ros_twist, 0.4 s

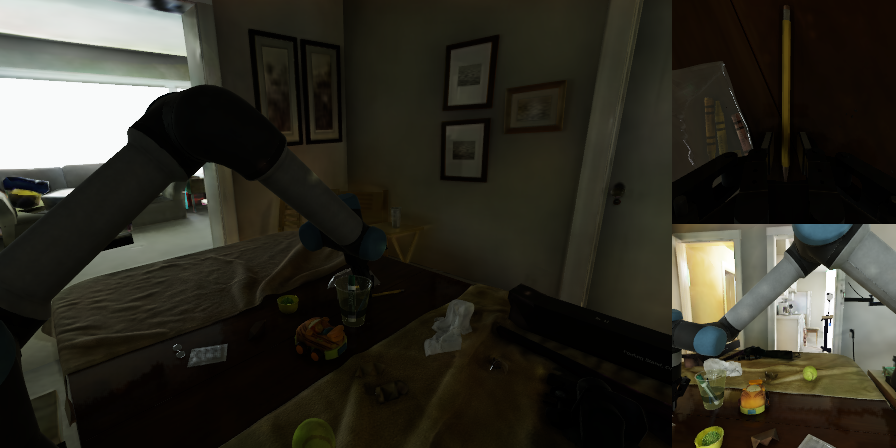R 771 162 22, 21 -8 -97, -37 -93 0, 23. Camera 121 -455 477, 63 73 -26, 75 -66 -2

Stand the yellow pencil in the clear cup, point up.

twist: {linear: {x: 0.000, y: 0.000, z: 0.000}, angular: {x: 0.00, y: 0.00, z: 0.00}}
gripper: {position: 0.000}
